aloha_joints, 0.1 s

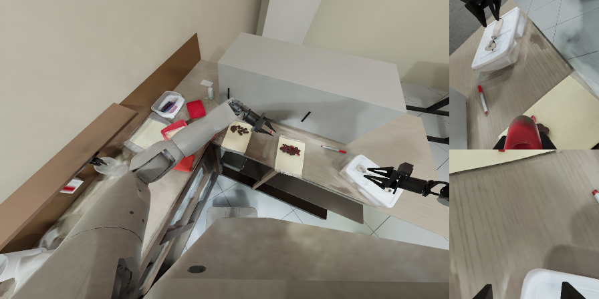R joints 3 -108 62 92 -69 40 31, 324 -619 148, 55 55 -62, 75 -65 9, 39. L joints 46 22 -62 -81 20 -32 69, 493 -158 236, -48 -83 -29, -58 54 -61, 18. Torso joints -135. Base. Camera 161 63 741, 43 1 -90, 1 -100 -1
[0.798, 0.388, -1.081, -1.414, 0.342, -0.559, 1.202, 0.20, 0.057, -1.885, 1.077, 1.609, -1.209, 0.707, 0.546, 0.44, -0.135, 0.000, 0.000, 0.000]

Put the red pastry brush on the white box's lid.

[0.767, 0.344, -1.078, -1.373, 0.422, -0.567, 1.200, 0.00, 0.028, -1.878, 1.073, 1.657, -1.157, 0.722, 0.502, 0.44, -0.135, 0.000, 0.000, 0.000]
